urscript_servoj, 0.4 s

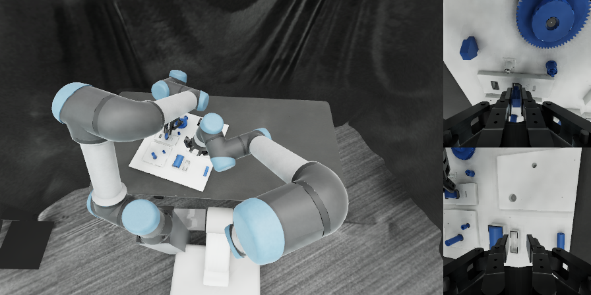R joints -157 -94 135 -144 -77 43, 306 88 116, 10 29 -95, -30 -90 -31, 26. L joints -201 -67 105 -95 -86 -5, 449 240 51, -49 26 -83, -32 -94 -11, 11. Camera -164 -27 1056, 46 0 -89, 2 -100 1
servoj([-2.7408, -1.6388, 2.3607, -2.5052, -1.3364, 0.7476]) # right
rq_move(178) # right
servoj([-3.5060, -1.1643, 1.8393, -1.6615, -1.5019, -0.0926]) # left
rq_move(222) # left

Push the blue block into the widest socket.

rq_move(177) # right
servoj([-3.4990, -1.1710, 1.8591, -1.7011, -1.5130, -0.0768]) # left
rq_move(255) # left
